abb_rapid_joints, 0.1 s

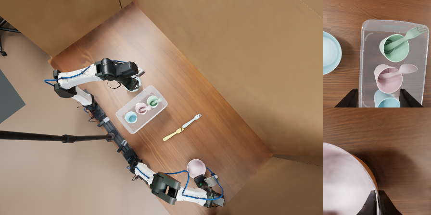R joints -58 124 92 -55 -22 -49, 272 -574 41, 35 16 -92, -15 -96 -22, 4. L joints -29 90 99 -78 0 -34, 298 87 273, 31 -18 -93, 8 -97 22, 39. Camera 204 -263 1168, 14 17 -98, 77 -64 0
T_ROB_R: MoveAbsJ [-58.3,124.1,92.3,-55.1,-22.3,-48.9], vmax, fine, tool0;
T_ROB_R: g_MoveTo 4.3;
T_ROB_L: MoveAbsJ [-28.9,89.8,99.4,-78.1,0.4,-33.8], vmax, fine, tool0;
T_ROB_L: g_MoveTo 39.5;

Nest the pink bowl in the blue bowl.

T_ROB_R: MoveAbsJ [-58.0,121.5,96.7,-61.6,-22.2,-48.7], vmax, fine, tool0;
T_ROB_R: g_MoveTo 0.0;
T_ROB_L: MoveAbsJ [-32.6,92.8,106.6,-81.1,-3.0,-38.6], vmax, fine, tool0;
T_ROB_L: g_MoveTo 39.9;
